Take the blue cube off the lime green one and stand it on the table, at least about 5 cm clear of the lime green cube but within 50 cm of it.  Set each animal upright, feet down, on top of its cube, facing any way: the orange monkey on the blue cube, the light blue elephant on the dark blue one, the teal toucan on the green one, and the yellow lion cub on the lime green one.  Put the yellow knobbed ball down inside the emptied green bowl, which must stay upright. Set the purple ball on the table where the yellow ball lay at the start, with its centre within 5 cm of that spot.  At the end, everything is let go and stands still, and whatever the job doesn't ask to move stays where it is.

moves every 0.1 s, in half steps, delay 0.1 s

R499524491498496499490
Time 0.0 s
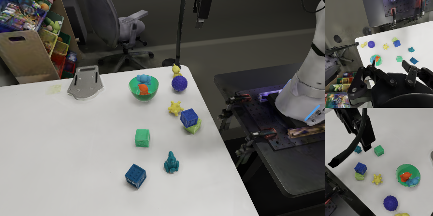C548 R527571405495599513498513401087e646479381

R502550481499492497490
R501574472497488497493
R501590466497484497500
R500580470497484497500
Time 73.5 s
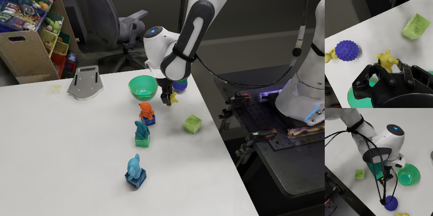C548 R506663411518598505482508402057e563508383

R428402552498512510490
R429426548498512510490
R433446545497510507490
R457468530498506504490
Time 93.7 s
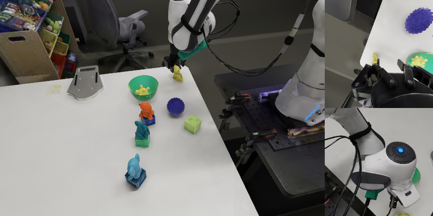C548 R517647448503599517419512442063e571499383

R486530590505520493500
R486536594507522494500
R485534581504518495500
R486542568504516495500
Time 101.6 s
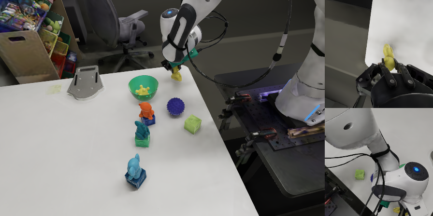C548 R516663464511596524411521458035e557517385

R539448423497480497490
R540450421500478496490
R538448410500476496490
R534454419499480497490
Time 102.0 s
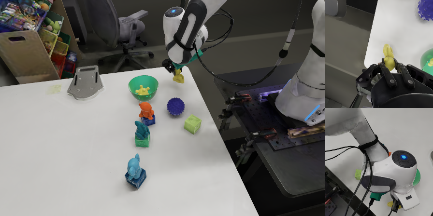C548 R518658453510596525415521452035e561510379

R535456413499480497490
R536456411499480497490
R538456405499480497490
R534462419498484499490
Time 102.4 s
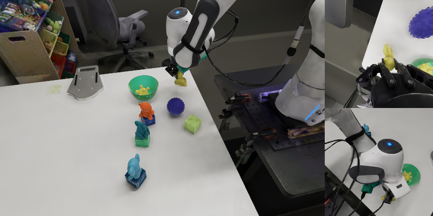C548 R519654441508596526420522444035e566505372

R534464415498484499490
R535464413498482499490
R536464405498482499490
R533468418498484499490
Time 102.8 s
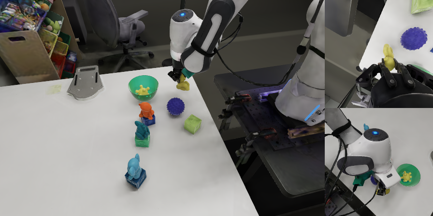C548 R521651430506596526425522438035e571500366

R534472415498484499490
R535474413498484499490
R536474405498482499490
R534478421498484499490
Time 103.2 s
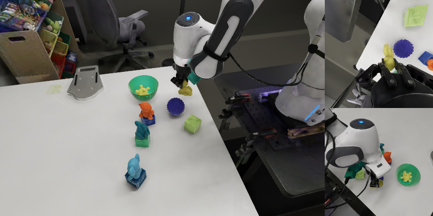C548 R522649418504596527430522432035e576497361

R533480416496484498490
R534484415496484498490
R533484412498484499490
R534490406498482499490
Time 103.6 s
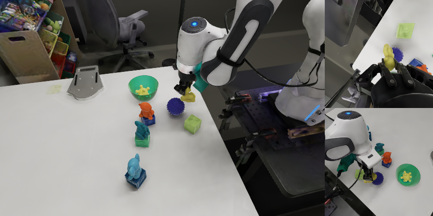C548 R524648407503596527434522428035e581494356

R534496406498482499490
R534500421498484499490
R532506435498486499490
R529512447498488499490
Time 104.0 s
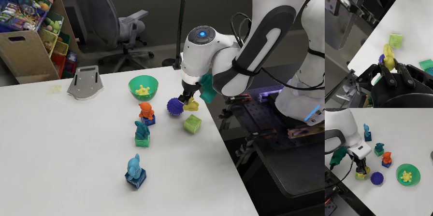C548 R526648393501596527441522422035e586493350

R526516455498490499490
R524514464498492499490
R520518478498492499490
R518518488
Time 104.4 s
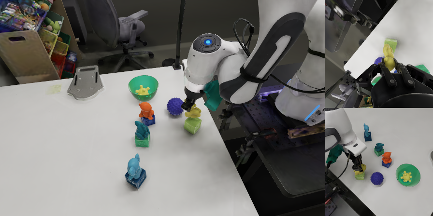C548 R527650386499597526445521419035e586494349

R516520498
R516520503
R514520502
R513520499
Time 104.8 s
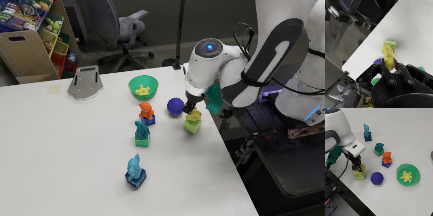C548 R528653385499597526446521419035e584495348

R510514498
R507508499
R506504501
R504502500
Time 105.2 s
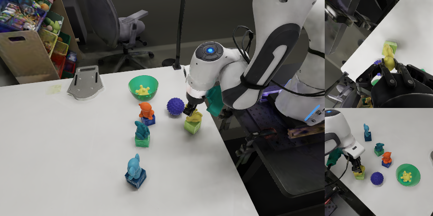C548 R529655385499597526446521418035e583496348

R505500498
R505500498
R504500500
R504500500
R504500500
R504500500
R504500500
R504500500
R504500500
hold
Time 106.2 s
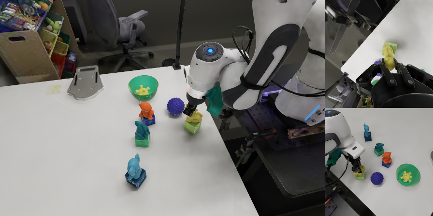C548 R529656384499597526446521418035e582497348

hold
hold
hold
hold
R500500500500498500529
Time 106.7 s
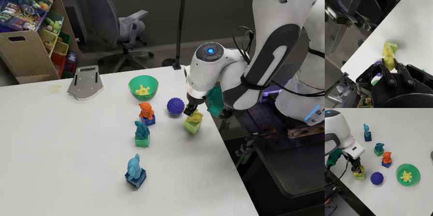C548 R529656385499597526446521418035e582497348

R500500500500498500529
R500500500500498500529
R500500500500500500521
R500500500500500500512
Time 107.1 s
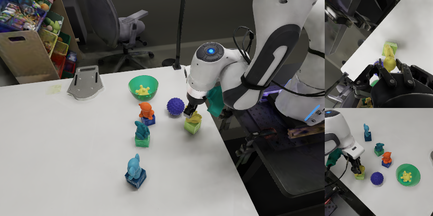C548 R529656384499597526447521418052e582497348

hold
hold
hold
R501474494
R501450487
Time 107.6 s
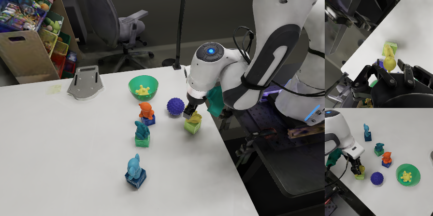C548 R529656384499597526447521418064e583496348

R502414481
R508388471
R514364467497500497523
R521354466493500495523
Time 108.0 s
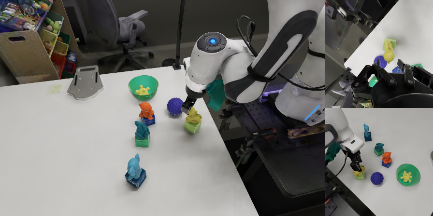C548 R526645384497596529447523419065e592491348

R527394472492500492520e611430593
R529434478492502492510e573452579
R525468482492502492500
R518488488496502494500
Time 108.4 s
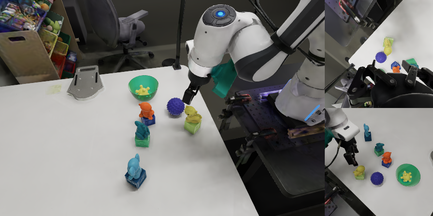C548 R528630382497596527447521418087e607482355

R509494495
R501492498
R496492498
R496490500
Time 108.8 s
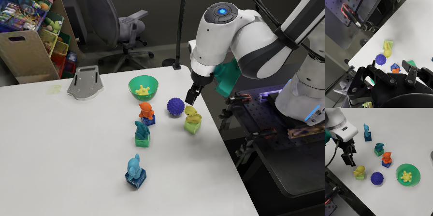C548 R530630381499597525447521418087e609481358

R494490499
R492492499
R493494497
R494496498
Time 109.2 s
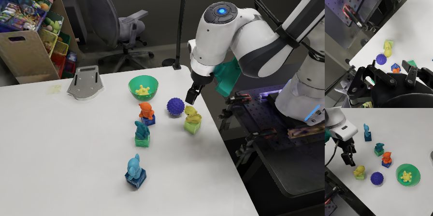C548 R530629381499597526447522418087e609481359

R496498500
hold
hold
hold
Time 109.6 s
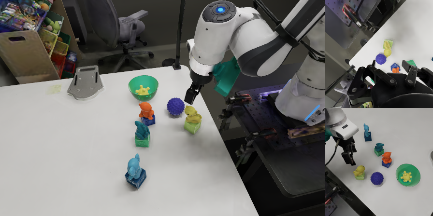C548 R529629380499597526447522418087e609481359

hold
hold
hold
hold
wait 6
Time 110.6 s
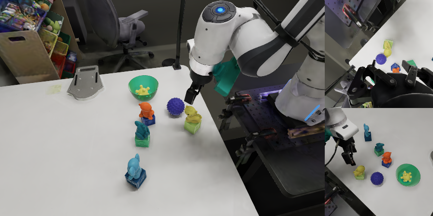C548 R529629381500597526447522418087e609481359

hold
hold
hold
hold
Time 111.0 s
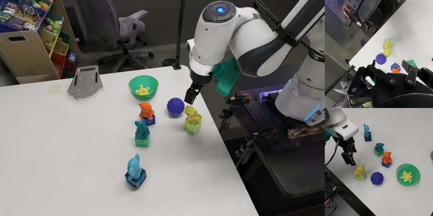C548 R529629381500597526447522418087e609481359

done
